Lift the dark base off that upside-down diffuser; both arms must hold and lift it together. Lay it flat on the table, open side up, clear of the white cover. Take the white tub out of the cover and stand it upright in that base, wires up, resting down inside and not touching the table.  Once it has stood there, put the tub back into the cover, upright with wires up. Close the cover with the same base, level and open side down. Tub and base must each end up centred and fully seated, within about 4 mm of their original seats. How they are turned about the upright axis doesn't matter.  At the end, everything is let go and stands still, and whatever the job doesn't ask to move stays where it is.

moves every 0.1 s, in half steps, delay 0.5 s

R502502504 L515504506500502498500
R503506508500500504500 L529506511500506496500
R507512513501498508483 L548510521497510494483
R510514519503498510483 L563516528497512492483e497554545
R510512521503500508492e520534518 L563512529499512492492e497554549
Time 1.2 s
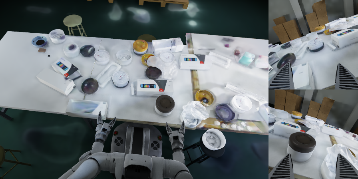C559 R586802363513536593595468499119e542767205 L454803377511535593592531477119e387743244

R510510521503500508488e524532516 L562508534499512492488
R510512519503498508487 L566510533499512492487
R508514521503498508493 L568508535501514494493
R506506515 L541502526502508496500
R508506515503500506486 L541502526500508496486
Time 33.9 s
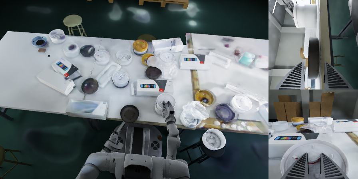C559 R577814416502535594600500498034e553805258 L485849375550500587500600499054e409786253

R500494502
R500494502
R500494502
R500496502
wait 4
R486500497
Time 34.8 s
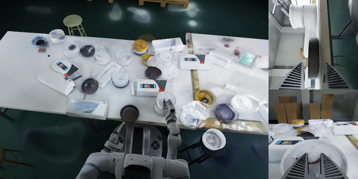C559 R577810416501534594600500498034e553805260 L485849375550500587500600499054e409786253

R471500493500496500500
R450500487500490500500
R436502483500486500500
R442502484500488500500
R444502484498490500500
R436502481498488500500
R438504480498488500500
R438506480498488500500
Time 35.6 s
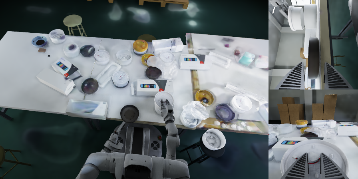C559 R566809414495534594600500505034e553805257 L485849375550500587500600499054e409786253

R432504481500488500500
R436506481500488500500
R438504480500488498500
R434502481498488498500
R438502482498488500500
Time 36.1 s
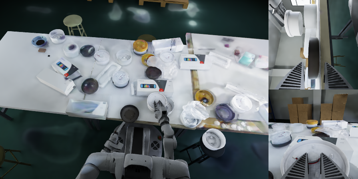C559 R552808411486534593599500515034e554804253 L485849375550500587500600499054e409786253

R440502484500488500500
R432500483500488500500
R436502485500488500500
R440506484498488500500
R434508485500488500500
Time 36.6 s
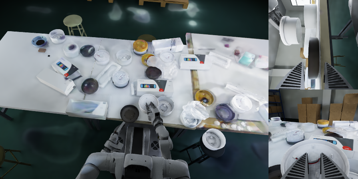C559 R535809406476534591597500526034e555803250 L485849375550500587500600499054e409786253

R440508486500490500500
R446520488500490498500
R446532488500490498500
R455532491500492500500
R465530492498494500500
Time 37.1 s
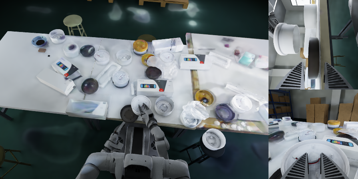C559 R517809402465534588593501537034e555803248 L485849375550500587500600499054e409786253

R469532491498494500500
R475528493
R479524492500496500500
R483520492
R485518494498496500500
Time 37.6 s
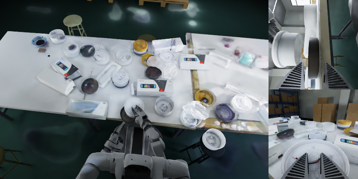C559 R505814400459534585590500544034e556803247 L485849375550500587500600499054e409786253

R489514495
R492512497
R490508499
R490510497
R492508497500498500500
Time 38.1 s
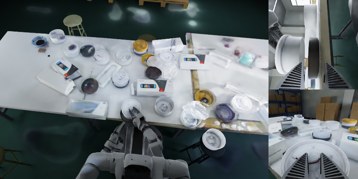C559 R500819398456534583588500547034e557803246 L485849375550500587500600499054e409786253

R494508499
R496506498
hold
hold
hold
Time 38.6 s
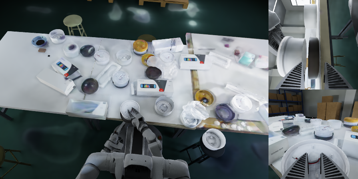C559 R498821398455534583588500548034e557803246 L485849375550500587500600499054e409786253

R498504500
R498510500
R498512502
R500510500
R500510500
R500512500
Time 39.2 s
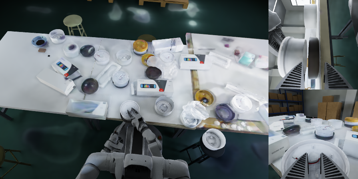C559 R497822398455534582588500548034e557803246 L485849375550500587500600499054e409786253

R502514500
R502512498
R504514498
R504516500
R506516499
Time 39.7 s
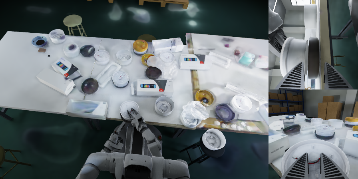C559 R497824398455534582587499548034e557803246 L485849375550500587500600499054e409786253

R506516499
R506516499
R506512499
R506510499
R504512500
